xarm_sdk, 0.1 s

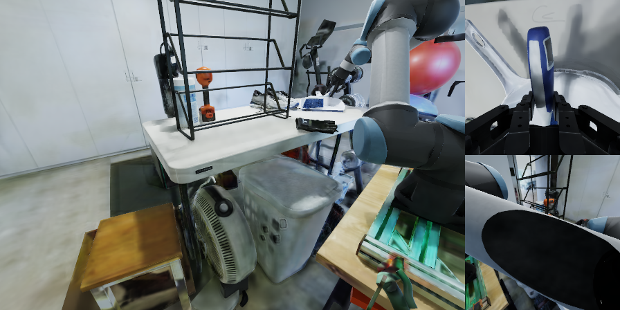R 570 -630 86, 43 0 -90, -90 11 -42, 23. Camera 52 653 260, 68 -59 -43, -67 -75 -2
arm.set_servo_cartesian([569.7, -629.8, 86.1, -155.0, 2.8, -95.9])
arm.set_gripper_position(228)

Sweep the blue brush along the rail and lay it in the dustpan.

arm.set_servo_cartesian([570.4, -629.1, 83.9, -155.1, 3.0, -95.9])
arm.set_gripper_position(1)
